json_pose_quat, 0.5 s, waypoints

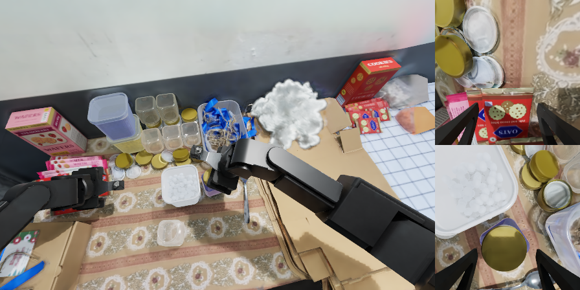R 426 29 100, 11 40 -91, 96 -27 0, 70. L 416 385 38, 39 5 -92, -91 -10 -39, 69. Base. Camera 220 24 628, 50 0 -86, -1 -100 0
{"right": {"position": [0.426, 0.029, 0.100], "rotation": [0.128, -0.778, -0.591, -0.169], "gripper": 0.070}, "left": {"position": [0.416, 0.385, 0.038], "rotation": [0.152, -0.729, 0.654, -0.131], "gripper": 0.069}, "base": [0.000, 0.000, 0.000]}

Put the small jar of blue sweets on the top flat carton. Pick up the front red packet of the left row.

{"right": {"position": [0.430, 0.027, 0.083], "rotation": [0.122, -0.781, -0.589, -0.167], "gripper": 0.071}, "left": {"position": [0.421, 0.386, 0.026], "rotation": [0.152, -0.729, 0.654, -0.132]}}
